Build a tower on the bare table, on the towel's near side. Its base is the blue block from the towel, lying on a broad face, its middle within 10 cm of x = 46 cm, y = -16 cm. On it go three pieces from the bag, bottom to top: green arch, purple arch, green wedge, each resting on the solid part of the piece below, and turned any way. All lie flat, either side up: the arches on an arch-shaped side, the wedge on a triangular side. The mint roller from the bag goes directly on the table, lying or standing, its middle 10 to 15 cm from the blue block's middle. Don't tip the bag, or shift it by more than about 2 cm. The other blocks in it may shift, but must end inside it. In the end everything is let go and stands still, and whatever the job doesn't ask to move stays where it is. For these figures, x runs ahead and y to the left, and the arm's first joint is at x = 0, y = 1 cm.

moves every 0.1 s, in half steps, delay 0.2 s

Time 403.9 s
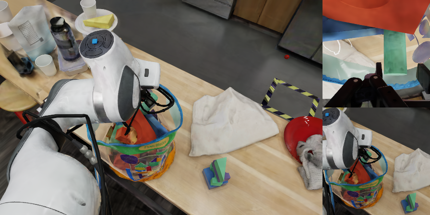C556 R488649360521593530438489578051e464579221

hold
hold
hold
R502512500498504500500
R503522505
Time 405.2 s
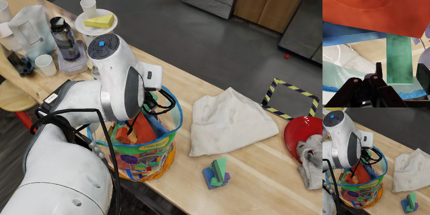C556 R490656361521594527440491579051e467578225

R499508504
R499506504
R499506504504500499460
R502506500502500498460
R502506498502500498460
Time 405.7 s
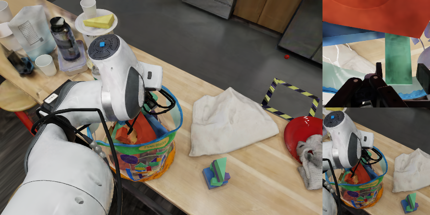C556 R490656362521594528439490579050e468578225

R502502498502500498460
R502484498500500498468
R504466501500500500468
R505444503500500500468
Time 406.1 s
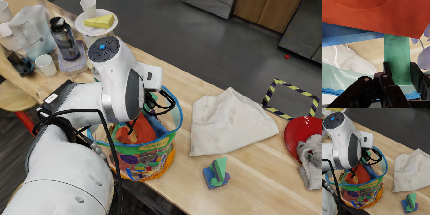C556 R490657362521593529439490579032e468578225

R507426506
R507424504
R506430501
R502450498
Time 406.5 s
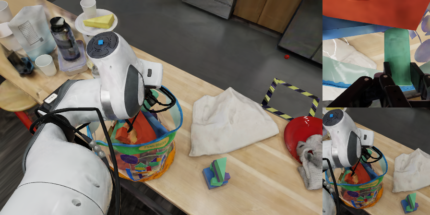C556 R491652363522593530440489579032e467578225

R501468494
R502480492494498501490
R502484490494498501490
R502484490494498501490
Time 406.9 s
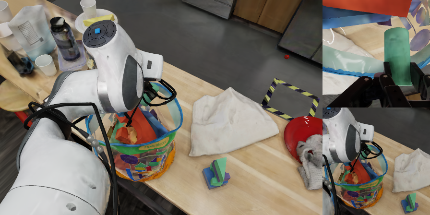C556 R491646364523592531440488579032e467578225

R502484492494496501490
R501484494
R501490496
R498496498
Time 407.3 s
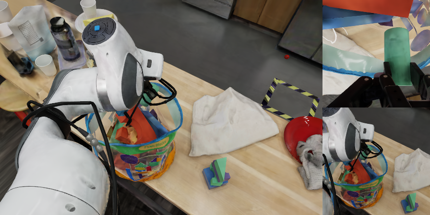C556 R491645363523593529440490579032e467578225

R496502499
R494504501
R494504501
R494504501
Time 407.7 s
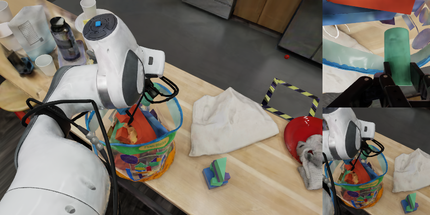C556 R492644363523593528439491579032e467578225

R494504501
R496504501
R498504502
hold
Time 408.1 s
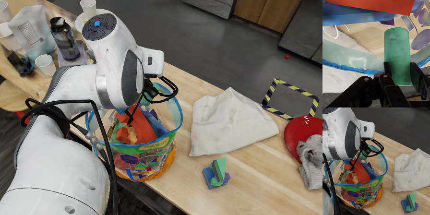C556 R491644363523593528439491579032e468578224

hold
hold
hold
hold
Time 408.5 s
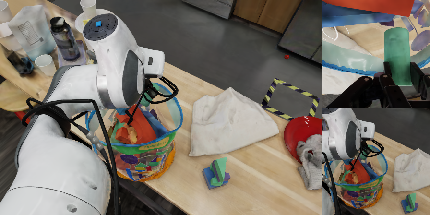C556 R491645363522593528439490579032e468578225

hold
R511476496500500502490
R524454491497500504490
R551454480492498507490
R572462470490496508490
R583476464488496510490
R565488471490496508490
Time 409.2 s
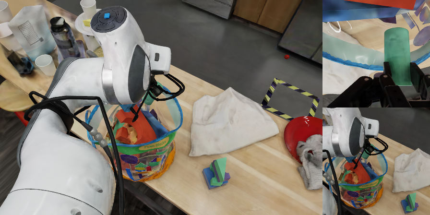C556 R495641362519595527439490579032e469578225

R563492472488496508490
R567496473488496510490
R578496471485496511490
R568496479490496510490
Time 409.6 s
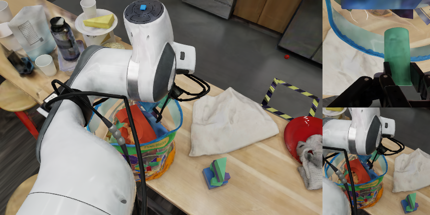C556 R507639357514597522438492578032e471578225

R574496479490496510490
R576496477488496510490
R585494473485496511490
R570494480490498510490
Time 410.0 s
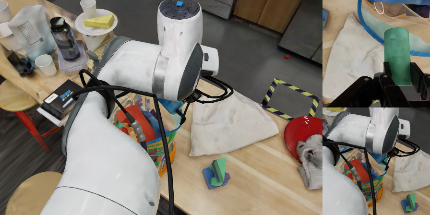C556 R517639352509598516436493577032e475578226

R574494481490498510490
R576494479487496512490
R585494473485496511490
R574494481490496510490
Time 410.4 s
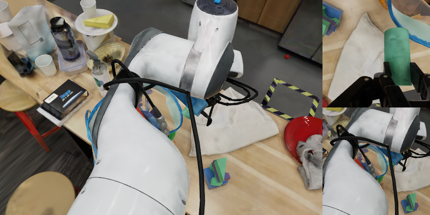C556 R528640347504599510435495576032e480578229

R577500482488496510490
R580506478487496512490
R589510476485496513490
R577508482488498510490
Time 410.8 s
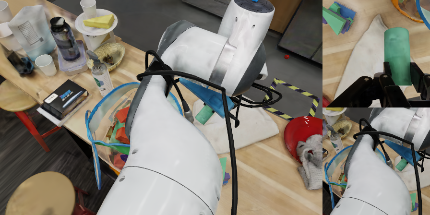C556 R539640343498600504433495575032e486578233

R577518482486498509490
R578526480484496509490
R585534475481496510490
R576528479485496505490
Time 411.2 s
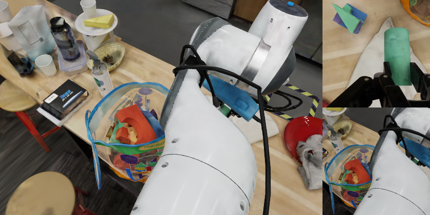C556 R549643339490599498432494573032e493580238

R575538481485496505490
R572548480482496506490
R572558478480496508490
R563548483483496505490
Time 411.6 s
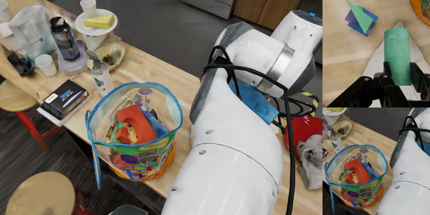C556 R557650336483598491431495572032e501583243

R561554484485496505490
R557560483485496505490
R557568481483496505490
R550554484485496503490
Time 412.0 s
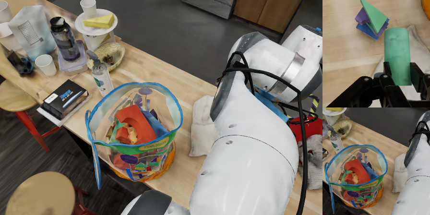C556 R564660334478596484429495570032e509588248

R550560486485496503490
R550564486485496505490
R555572483485496505490
R550558486487498503490
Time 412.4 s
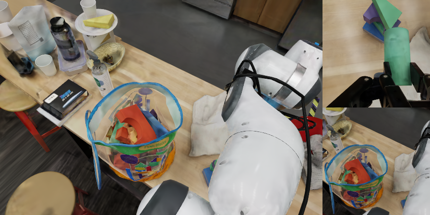C556 R568671332473594477428496569032e515593253

R550562486485496503490
R550564486485496503490
R552572484483496505490
R548558488485496503490
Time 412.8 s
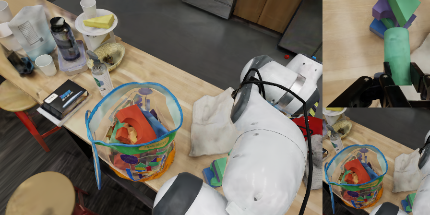C556 R572682330469590471426496568032e521599257

R550562488485496503490
R551566490485496503490
R553570489485494503490
R547558491487496501490
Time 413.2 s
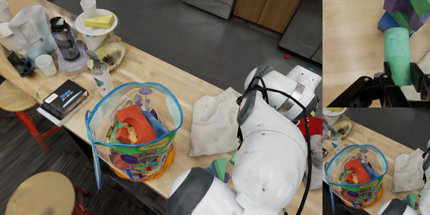C556 R576693328464587465425496566032e527606262

R542554495488496498490
R535546497491498496490
R531540496493498494490
R529532496493498494490
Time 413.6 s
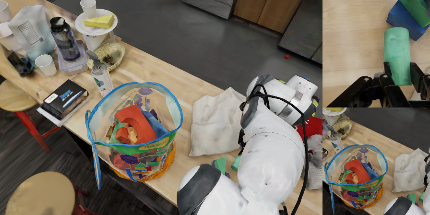C556 R579704326461583461424496565032e532615266

R529526496493498492490
R529516496495498493490
R529512498495498493490
R527512498498498491490
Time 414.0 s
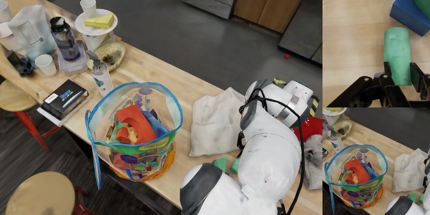C556 R579710326460582459424496565032e533619267

R528512496496498491490
R528516496496498491490
R527518498498498491490
R527516499498498489490
